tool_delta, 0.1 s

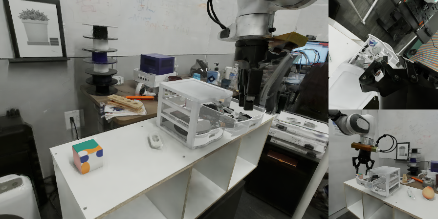R 234 178 480, 7 97 -22, -17 -21 -96, 55. Camera 365, 3 40 92, 100 -9 0

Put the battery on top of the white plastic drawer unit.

R493495496500498498501
